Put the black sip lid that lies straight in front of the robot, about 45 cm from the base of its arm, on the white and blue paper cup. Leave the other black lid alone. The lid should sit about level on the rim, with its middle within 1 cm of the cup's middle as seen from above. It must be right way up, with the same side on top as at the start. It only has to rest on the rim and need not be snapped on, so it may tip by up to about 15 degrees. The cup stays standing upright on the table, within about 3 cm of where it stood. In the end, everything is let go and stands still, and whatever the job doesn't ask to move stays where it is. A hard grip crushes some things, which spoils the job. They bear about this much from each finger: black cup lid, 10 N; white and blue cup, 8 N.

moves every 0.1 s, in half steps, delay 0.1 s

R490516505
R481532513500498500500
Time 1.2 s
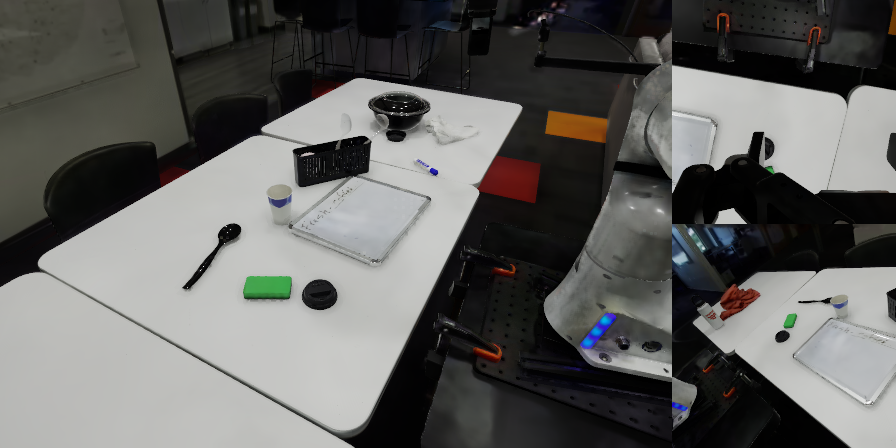C536 R542530377507599490468493406089e648475342

R459566525502494501500
R442594538501490503500
R425626550502486501500
R418644558504484501500
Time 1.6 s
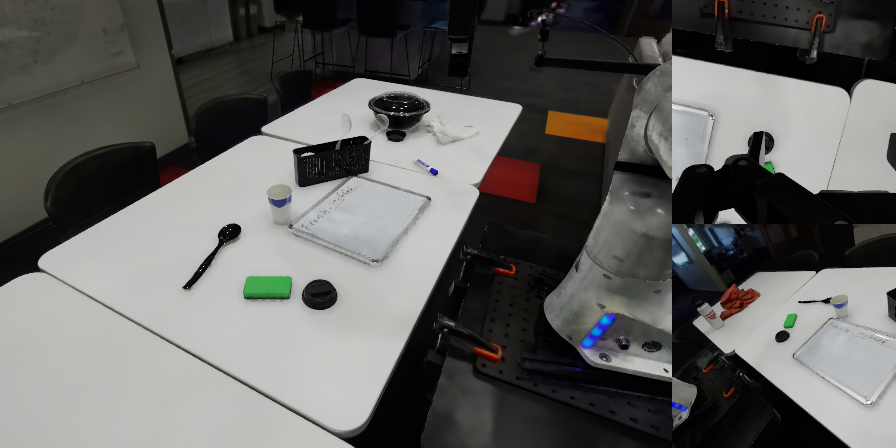C536 R535540380505599491471493405089e643472344

R415656561504480499500
R413658560504478499500
R414660559504476501500
R414660559504474501500
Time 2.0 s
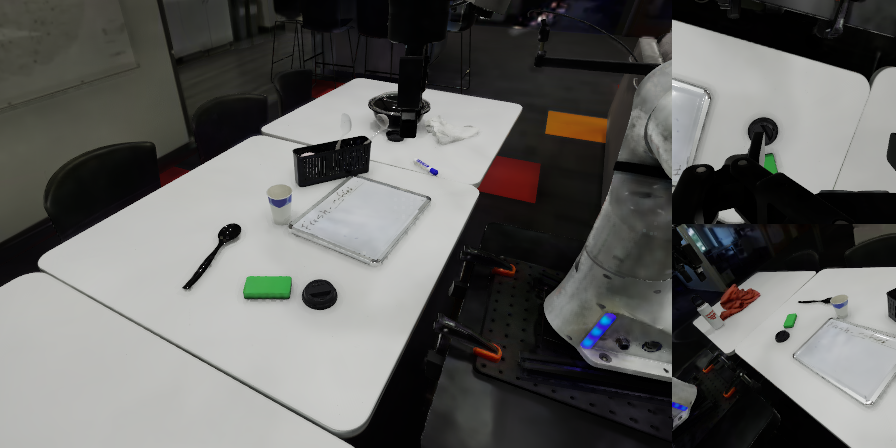C536 R523563388504600493479494402089e628465350

R417662557506474502500
R417664555506472500500
R420666554506472500500
R420670554506474500500
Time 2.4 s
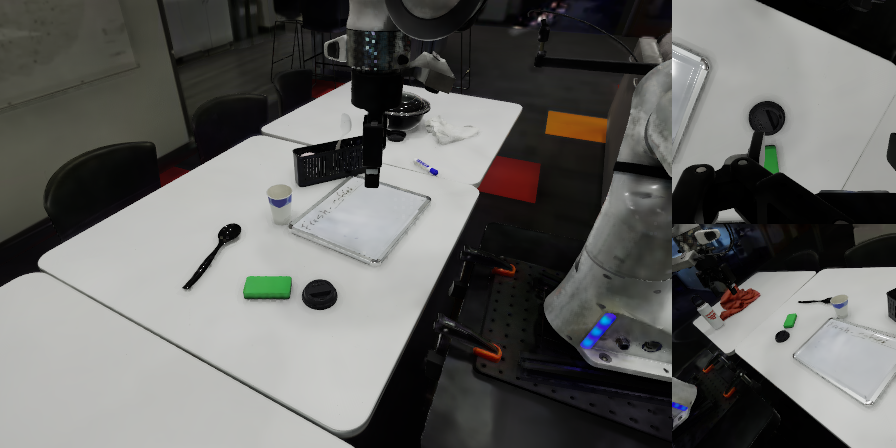C536 R512587395502600496491496400089e605461359

R420672554506476502500
R420674554504476501500
R423676549504480501500
R427678546502482501500
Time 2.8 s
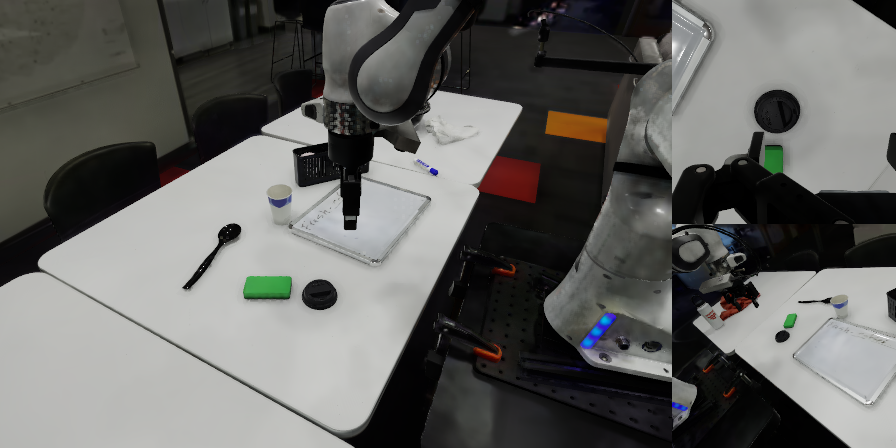C536 R503611401501600499502499400089e580465368

R435670540502486501500
R440660531502488501500
R448642523501492503500
R456628519499494502500
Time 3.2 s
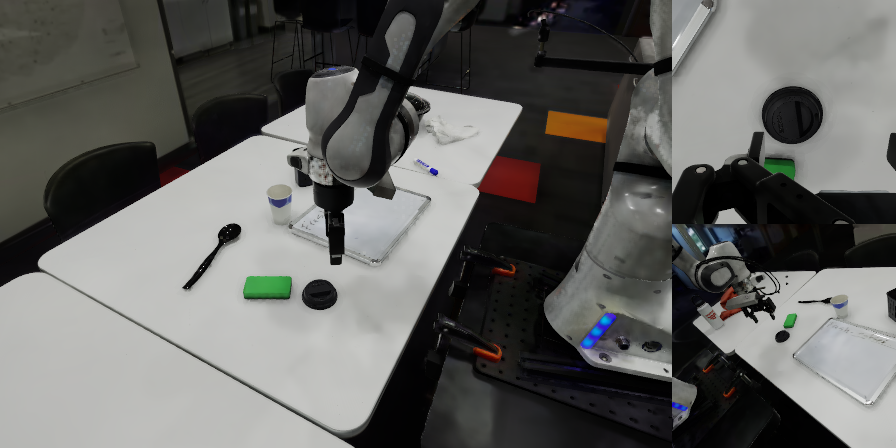C536 R497634406502600501509500400089e558476376

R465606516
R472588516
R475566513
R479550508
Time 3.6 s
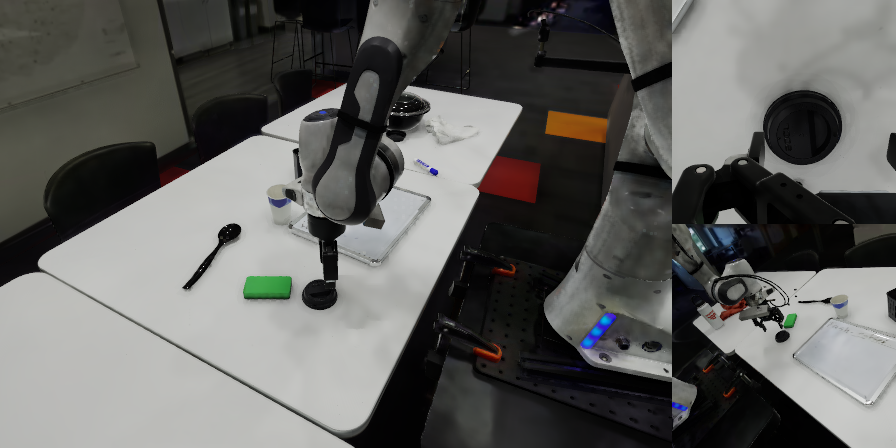C536 R495648407502600500510500400089e547486380

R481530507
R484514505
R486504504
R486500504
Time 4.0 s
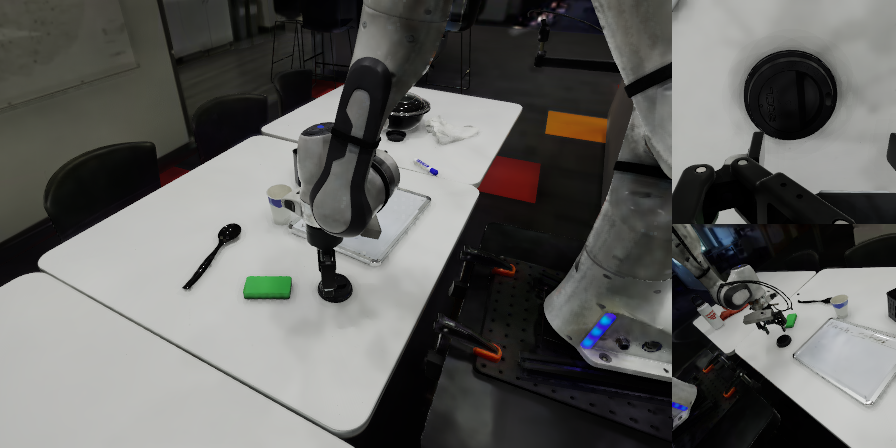C536 R494652407502600500510500400089e544490382

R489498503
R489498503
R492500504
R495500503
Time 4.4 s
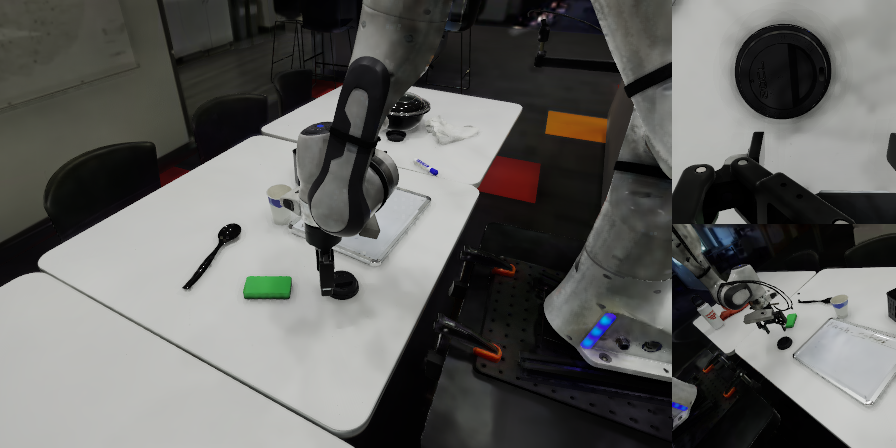C536 R493652408501600500510500401089e544490382

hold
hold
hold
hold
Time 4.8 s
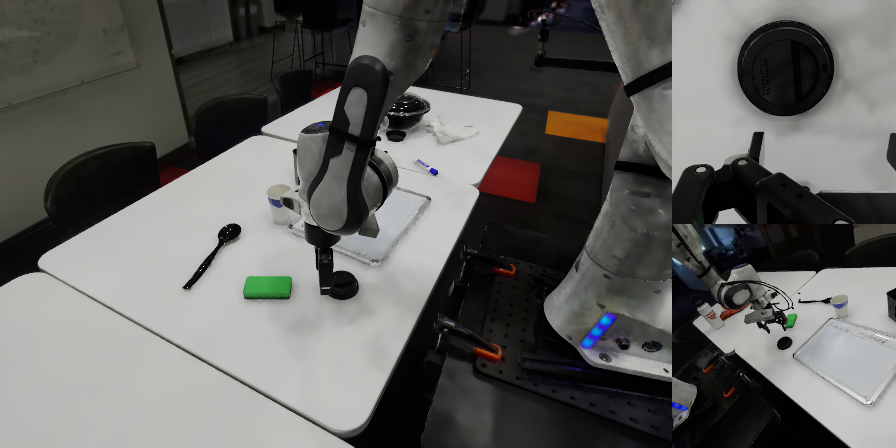C536 R493652408501600500510500401089e544490383

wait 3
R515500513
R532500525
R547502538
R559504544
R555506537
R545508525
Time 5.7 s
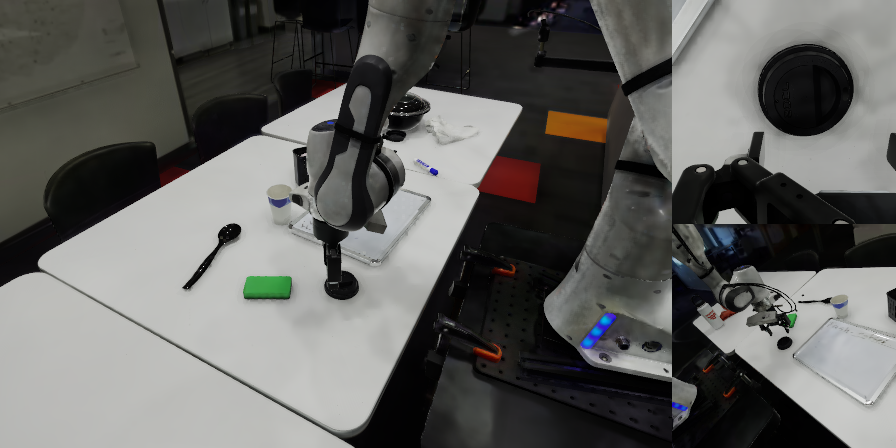C536 R499653415501600500509500400089e546491386

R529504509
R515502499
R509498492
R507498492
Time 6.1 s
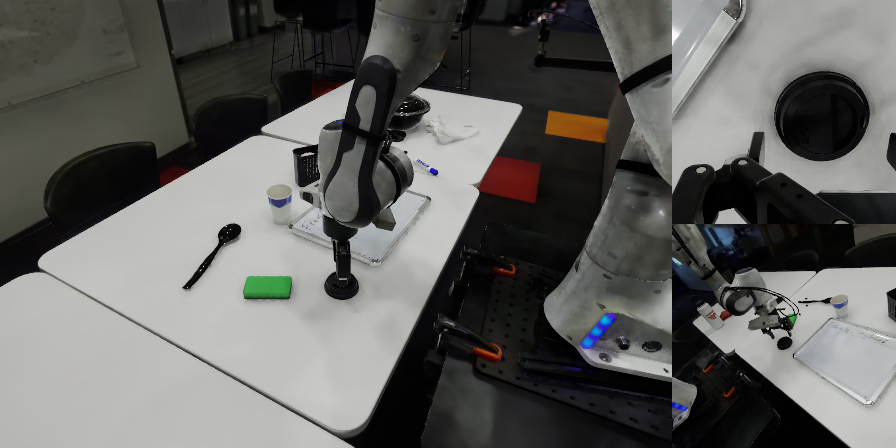C536 R501654416501600500509500400089e547491389

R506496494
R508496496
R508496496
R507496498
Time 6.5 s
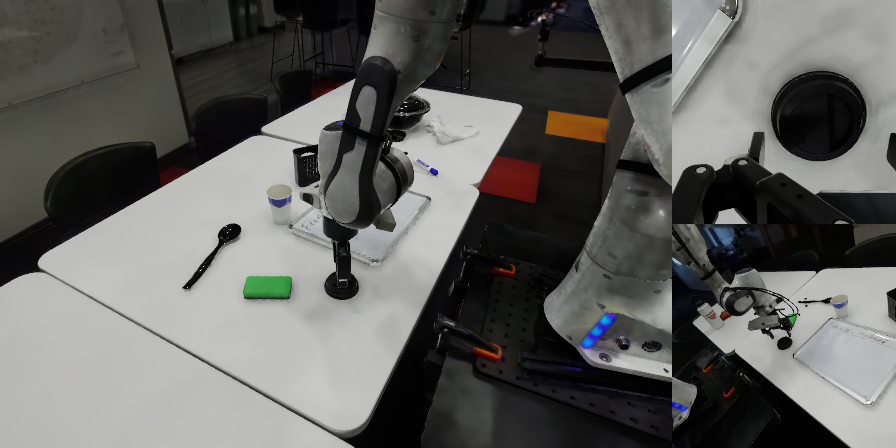C536 R502654416500600500510500400089e547491389

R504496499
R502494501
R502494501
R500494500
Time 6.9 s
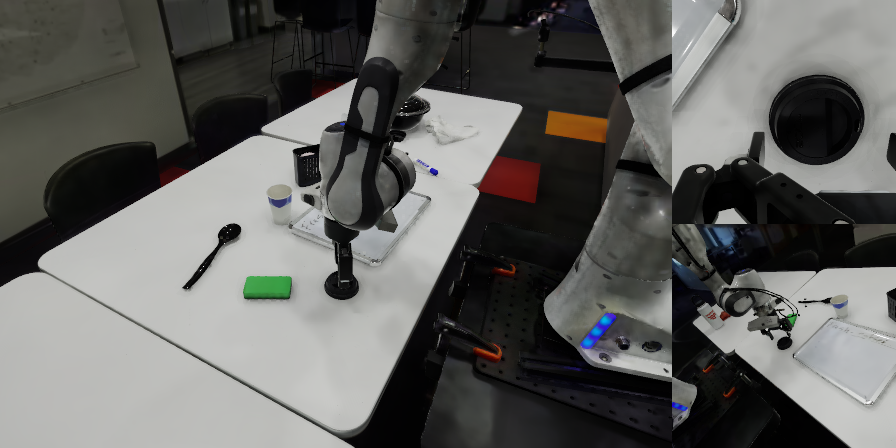C536 R502654416501600500511500401089e547491389

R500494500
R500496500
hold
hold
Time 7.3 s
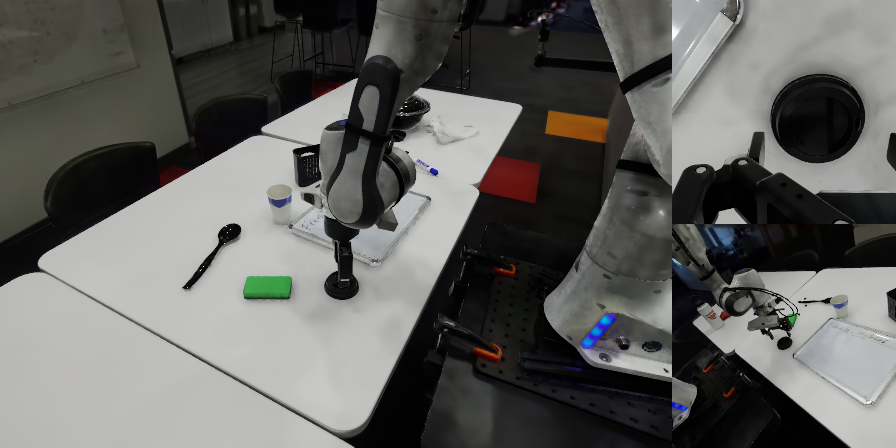C536 R502654416500600500511500401089e547491389

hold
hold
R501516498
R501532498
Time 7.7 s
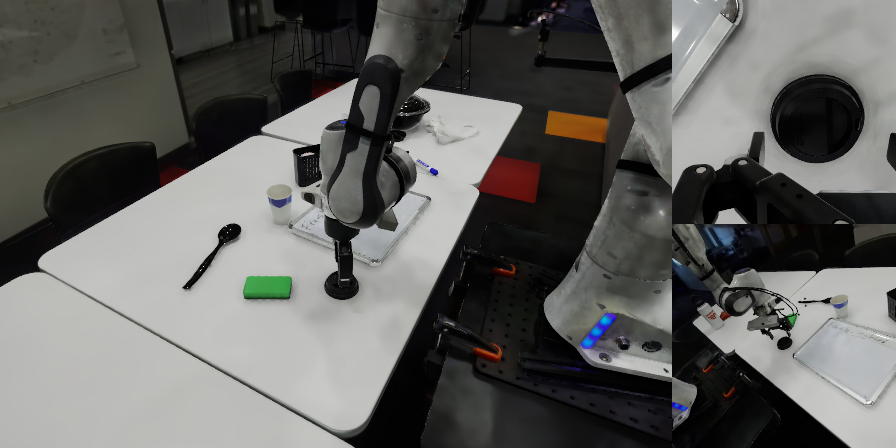C536 R502654416500600500510500401089e547491389

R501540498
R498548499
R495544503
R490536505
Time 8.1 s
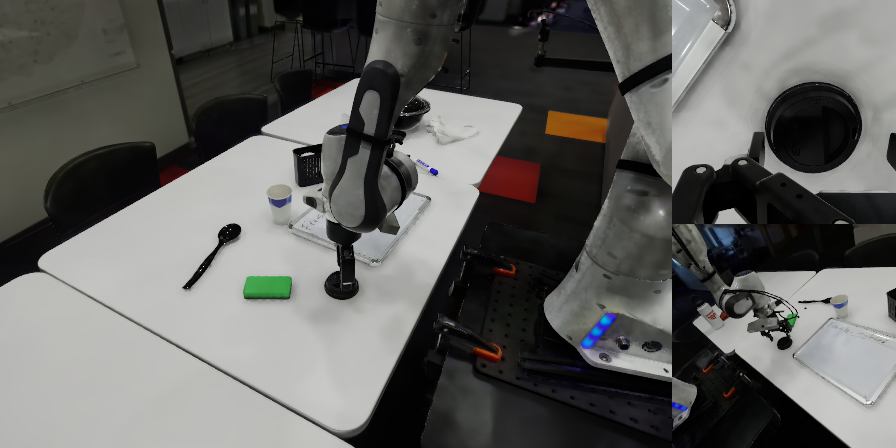C536 R504657415501600500510499401089e546492390

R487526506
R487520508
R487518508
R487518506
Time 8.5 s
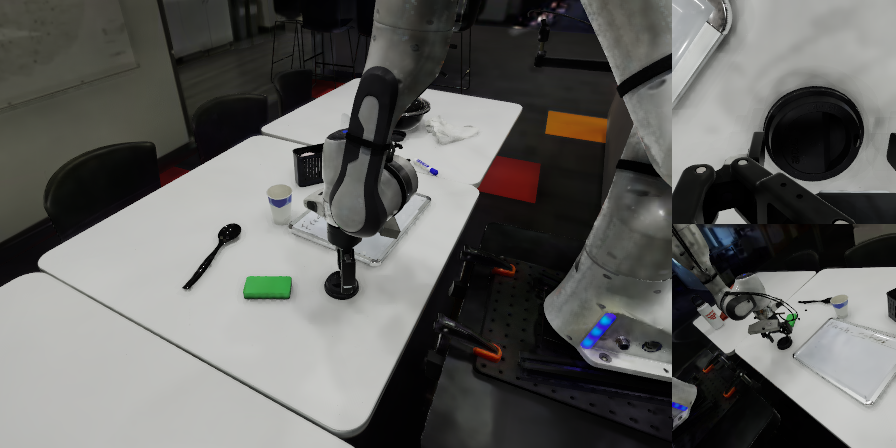C536 R504658415501600500510499401089e545494390

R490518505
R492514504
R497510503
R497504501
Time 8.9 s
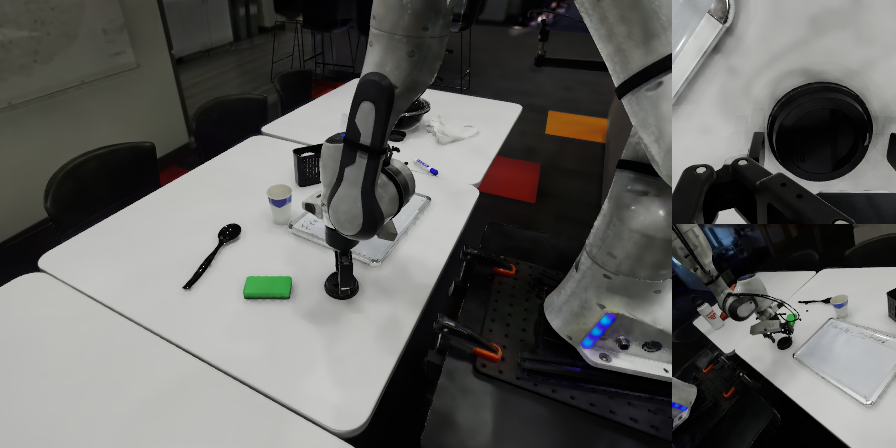C536 R502660416501600500510500401089e544495391

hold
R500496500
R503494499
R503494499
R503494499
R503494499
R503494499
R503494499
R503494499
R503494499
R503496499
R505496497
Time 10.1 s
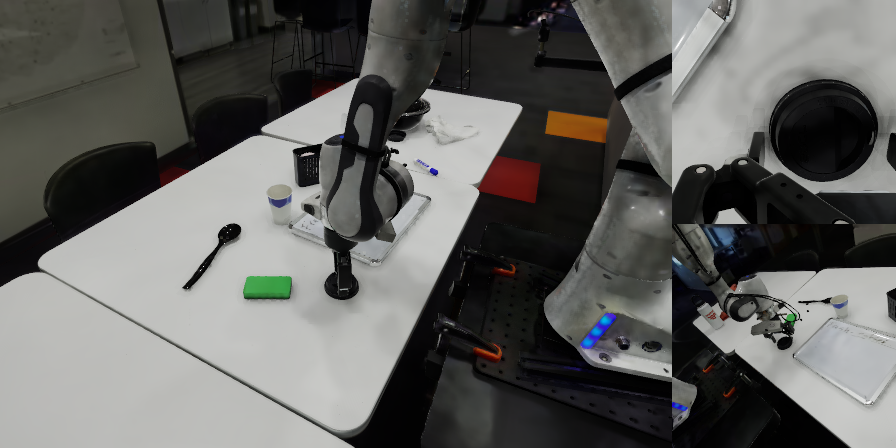C536 R502660416500600500510500401089e544496391

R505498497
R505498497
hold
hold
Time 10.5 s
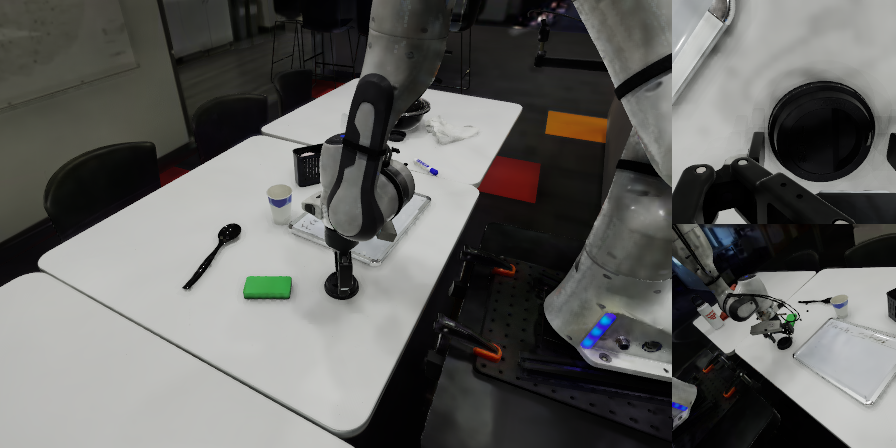C536 R502660416501600500510500401089e544495391

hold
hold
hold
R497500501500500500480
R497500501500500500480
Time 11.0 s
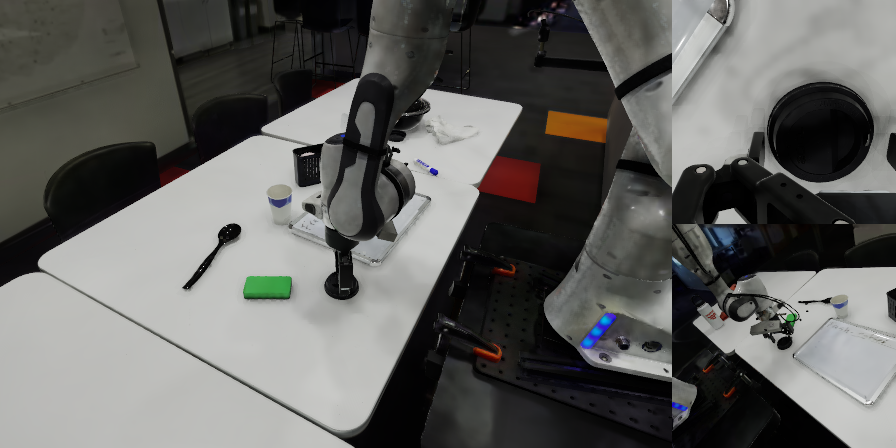C536 R502660416501600500510500401086e544495391

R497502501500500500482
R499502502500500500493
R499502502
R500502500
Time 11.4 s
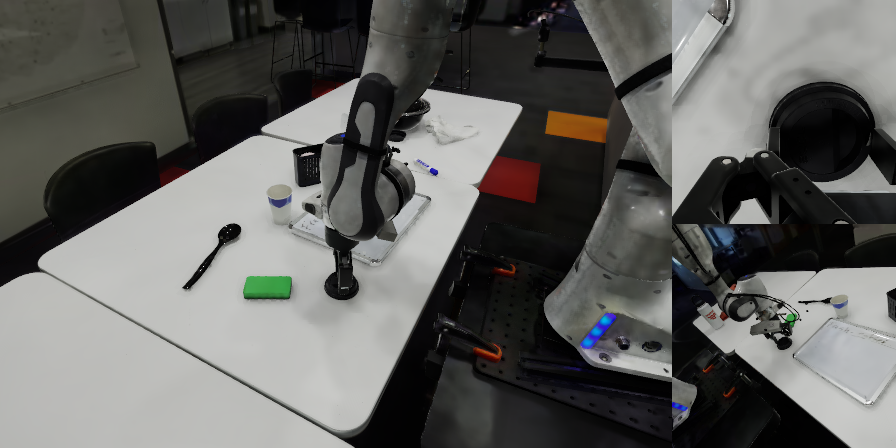C536 R502660416501600500510500400068e544495391

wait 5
R500506500
R500510500
R500516500
R500520500
R499520502
R497520501
R497520501
R497520501
R497520501
R497520501
R497520501
R497518501
R497518501
R497500501
R497482503
R490442511
R483404520500496500500
R468368542500492500500
R457342562501490498500
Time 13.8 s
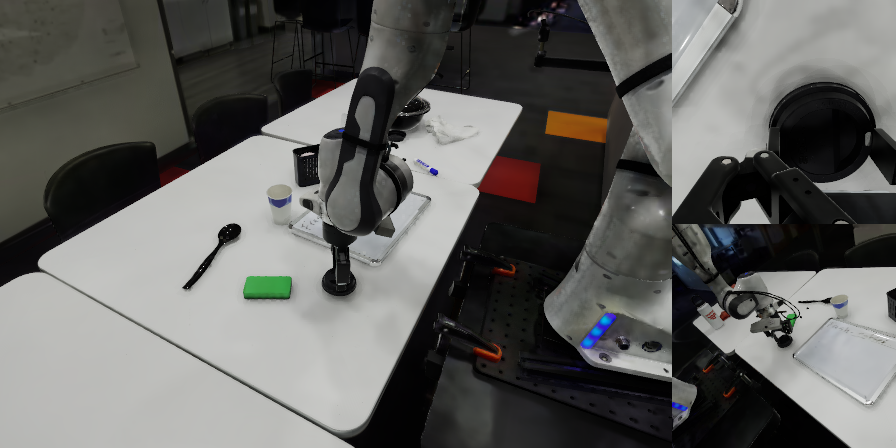C536 R499654418500600500511500401068e547492390

R442346589501486498500
R433362603499484497500
R424398612499482497500
R420428617499482497500
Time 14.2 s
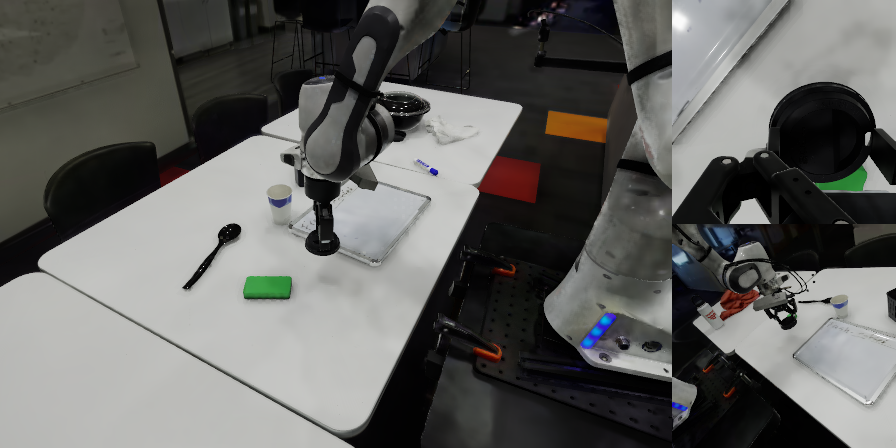C536 R489634432499600501517501401068e554484389

R418458610499482497500
R417480602499482497500
R421498588499484497500
R424508579497486497500
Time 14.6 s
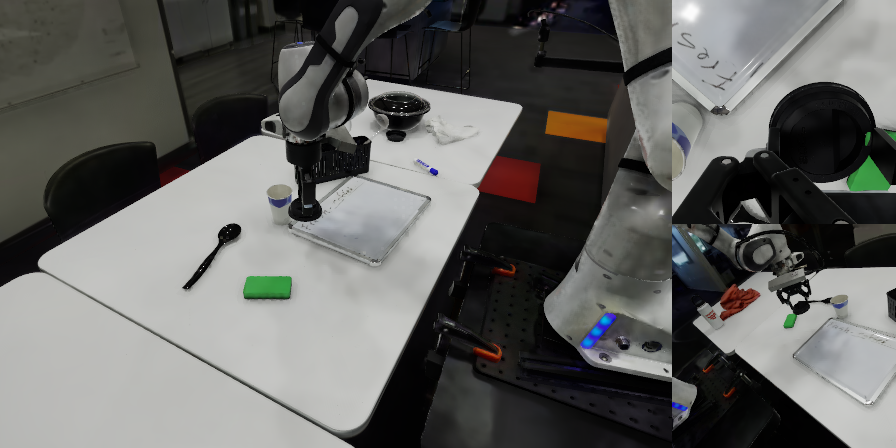C536 R479627448499600501523502403068e553488394

R432512567497488497500
R438510556497492497500
R449506542499494497500
R457502530499494497500
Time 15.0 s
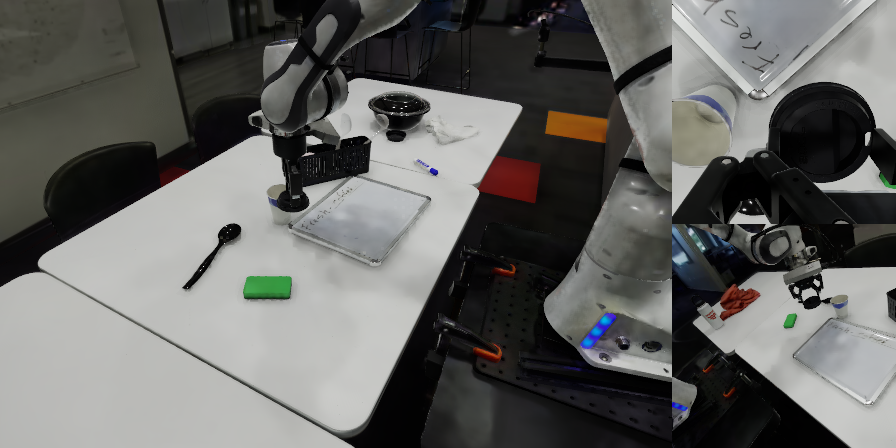C536 R472629458500600501526501403068e549495398

R469500517498494499500
R479496506496494499500
R485494500496494499500
R489492496
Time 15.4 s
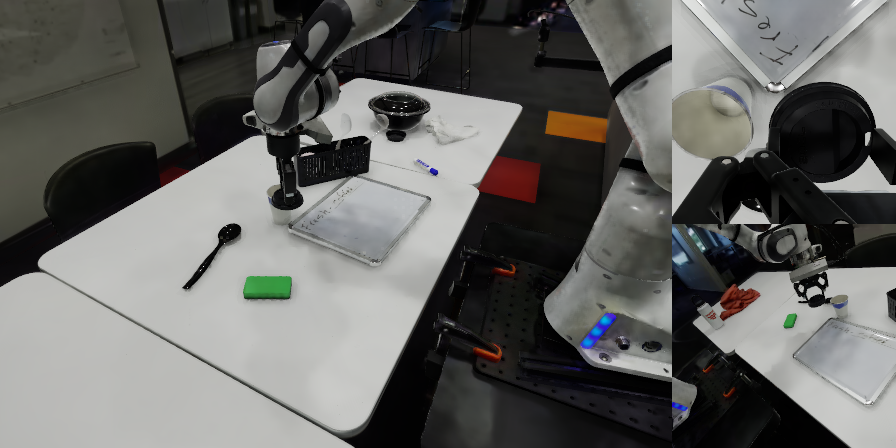C536 R469630460500600501526501404068e548498400

R490492493
R490492493
R490492493
R493496496
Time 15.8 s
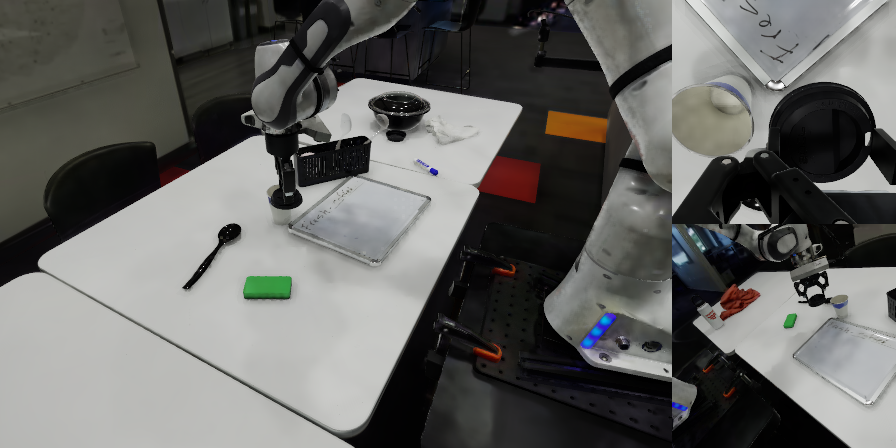C536 R468629460500600500528500404068e547499400

R497498497
hold
hold
hold
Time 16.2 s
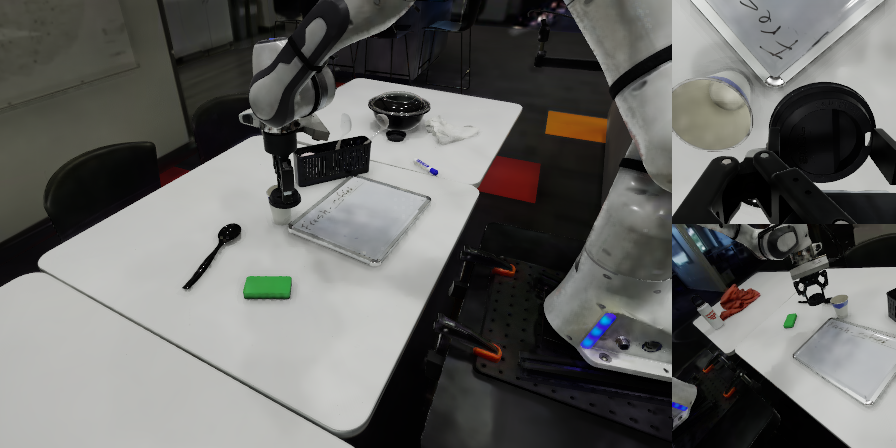C536 R468629460500600500529500404068e547499400

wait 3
R494500519
R488500536
R482500563
R477502585
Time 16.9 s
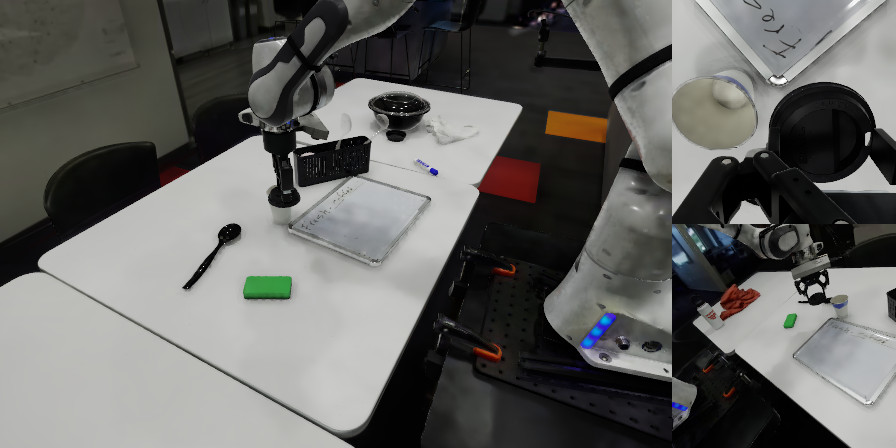C536 R467628463500600500529500404068e547501402

R473508592
R471512591
R470520581
R471526571
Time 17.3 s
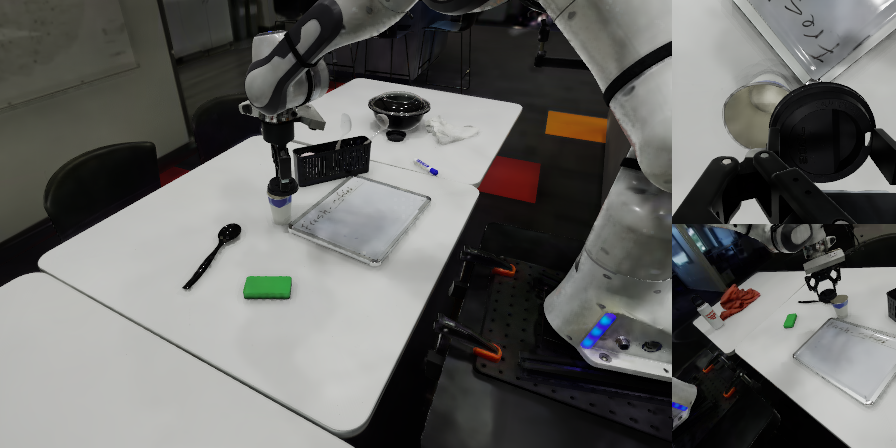C536 R464628475500600499528499404068e546509406

R475536551
R481542534
R485540520
R488534511
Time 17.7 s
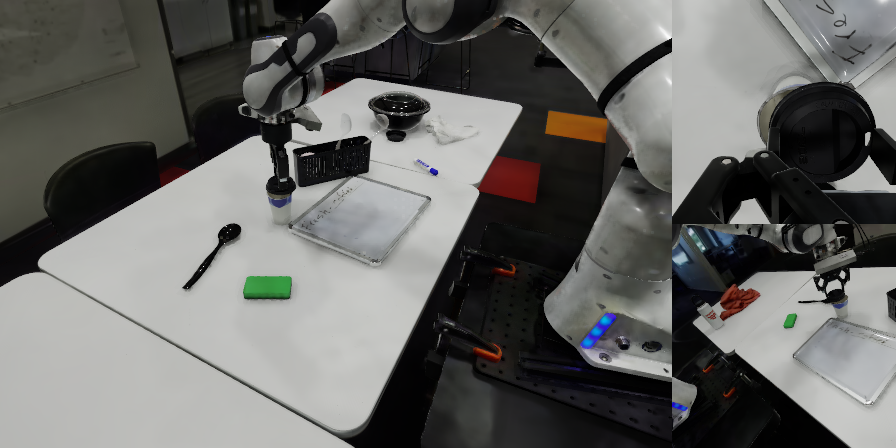C536 R462633480500600499528499404068e544517409

R491520510
R493508508
R494500506
R496498505
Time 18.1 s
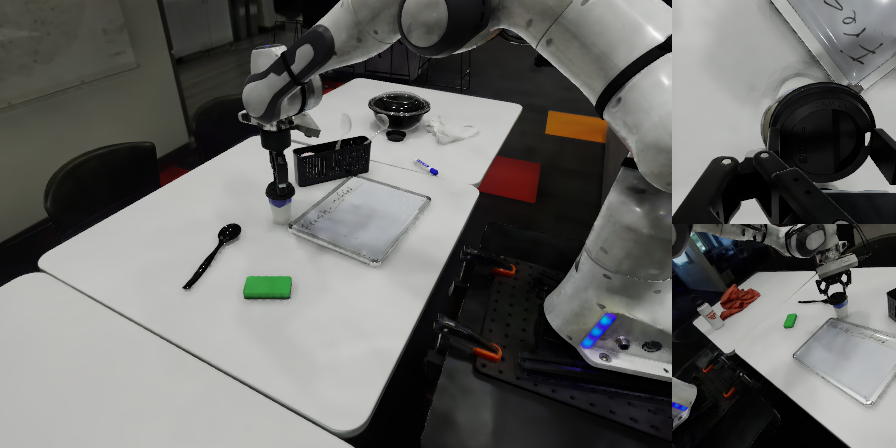C536 R462636481500600499528499404068e544520410

R497498503
hold
hold
hold
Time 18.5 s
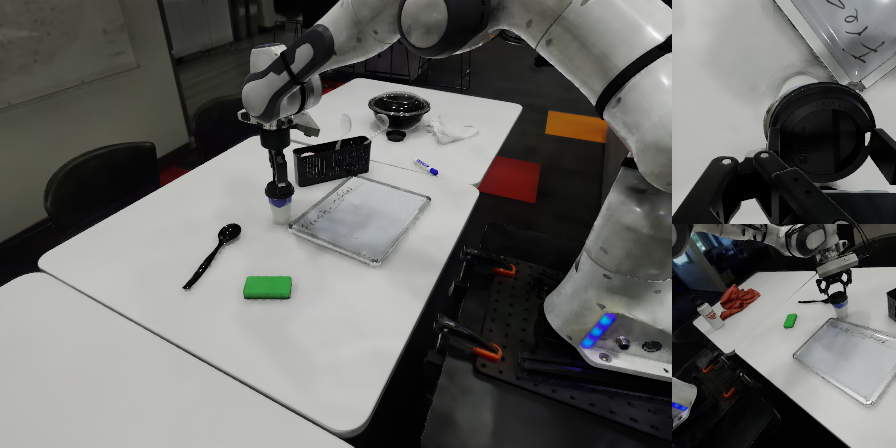C536 R461636481500600499528499404068e544521410

hold
hold
hold
R500500500503500499521
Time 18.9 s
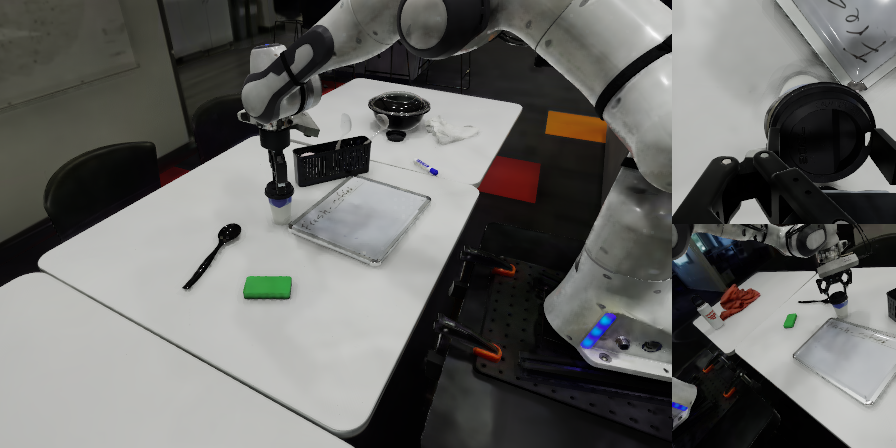C536 R461636482500600499529499404068e543521410

R500500500503500499521
R502500501503500499518
R502500501503502499508
R501486503
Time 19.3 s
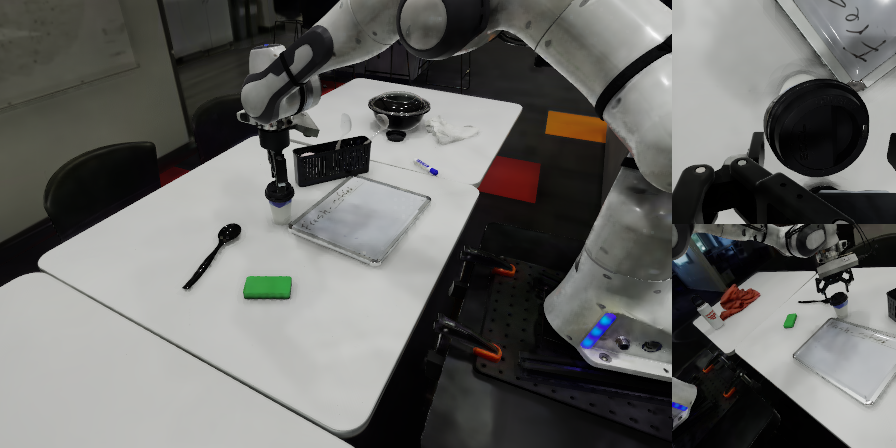C536 R461636481500600500529500404089e543521410

R502470501
R502442501
R504418499
R508404496
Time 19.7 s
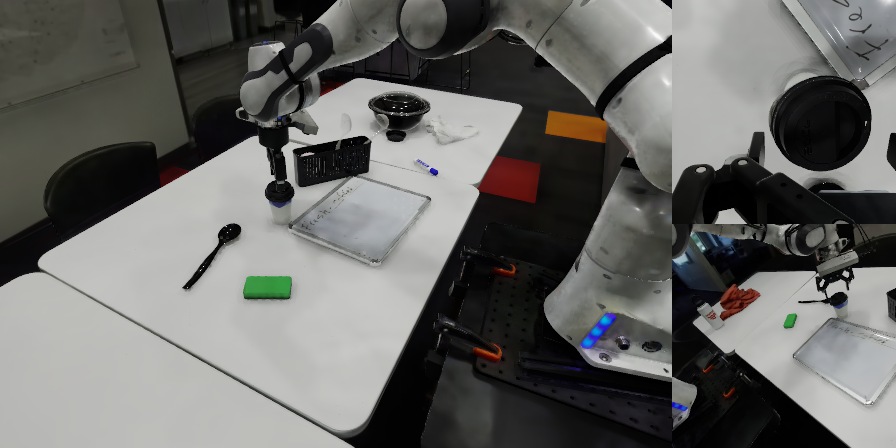C536 R460632482500600501529501404089e543519409

R509402492
R512418489
R514438488
R517464487
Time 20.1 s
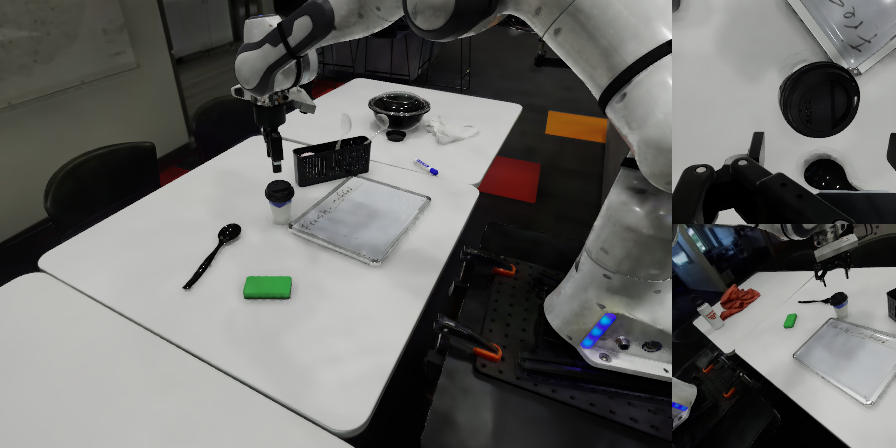C536 R459619483499600501529501404089e545514408

R519482487
R519492487
R517494487
R516492488
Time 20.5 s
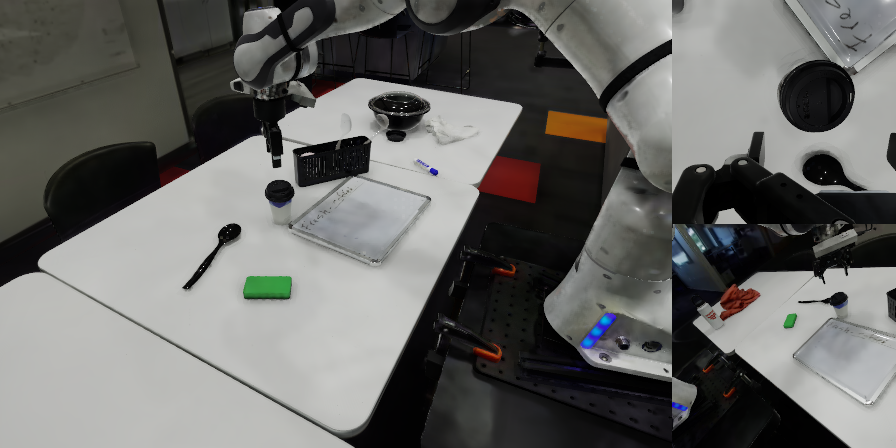C536 R460618483500600501529501404089e545512408

R514490490
R511492493
R506494496
hold
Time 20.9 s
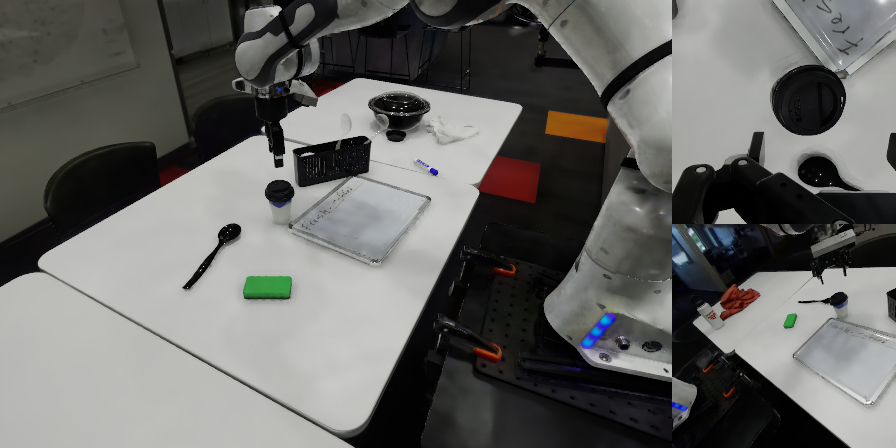C536 R461617481500600500528500404089e546510407

hold
R497504503
R496504505
R496504505
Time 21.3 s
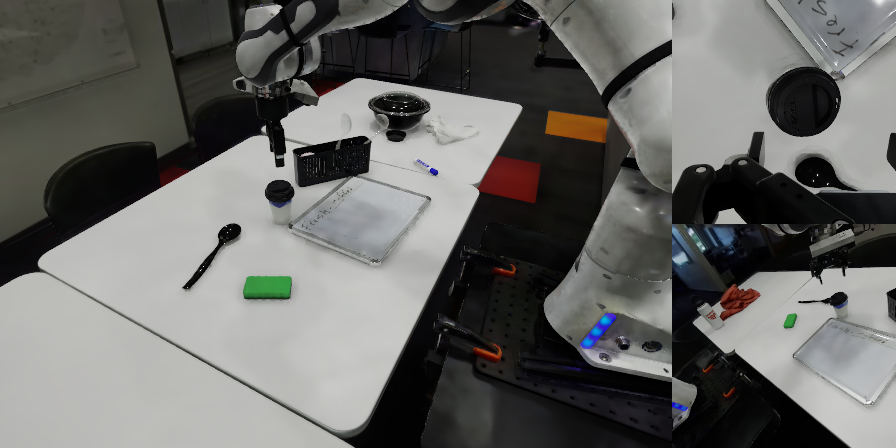C536 R462617481501600500528500404089e546509407

R496504505
R496504505
R496504505
R497504503
R497504503
R497504501
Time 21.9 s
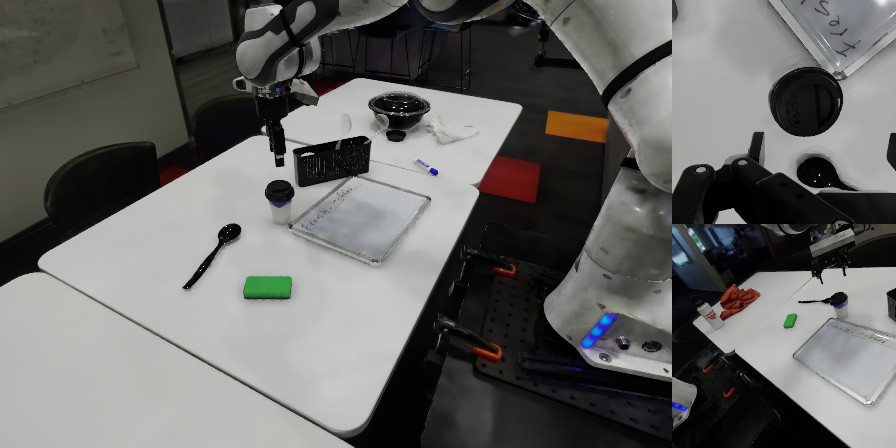C536 R462617481501600501528500404089e546509407

R497504501
R497504501
R497502501
hold
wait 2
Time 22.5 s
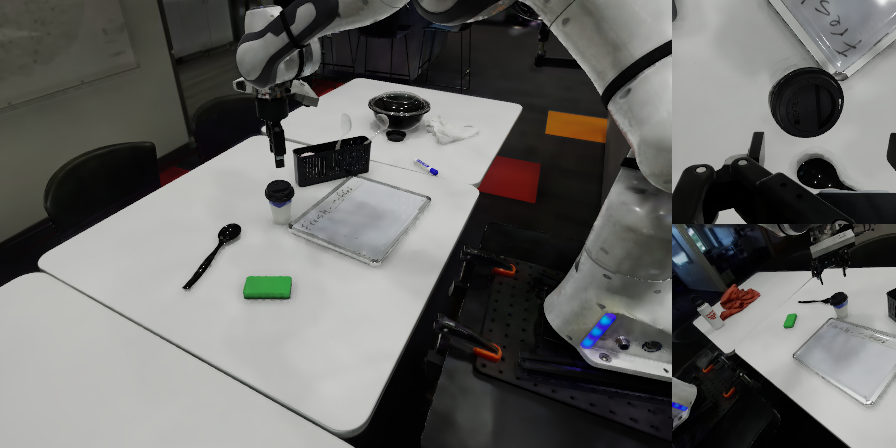C536 R462617481501600500528500404089e546509407

hold
hold
hold
hold
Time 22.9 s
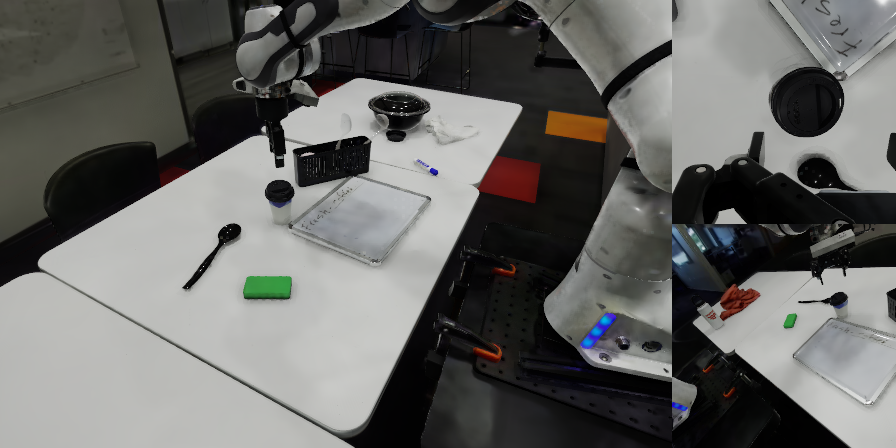C536 R461617482500600501528500404089e546510407

hold
hold
hold
hold
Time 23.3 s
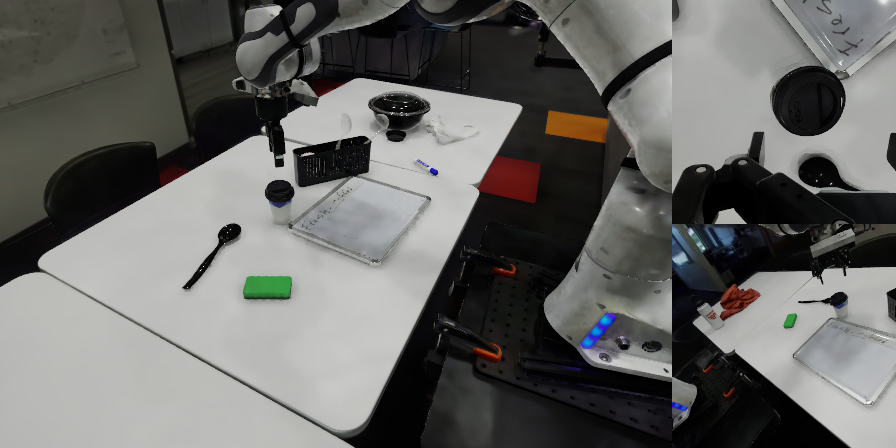C536 R461617482500600501528501404089e546510407

hold
hold
hold
hold
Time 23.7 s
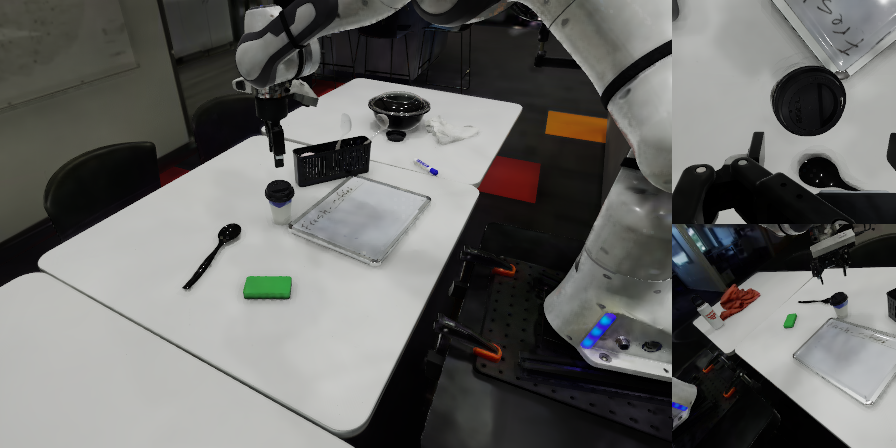C536 R461617482500600501528501404089e546510407

done
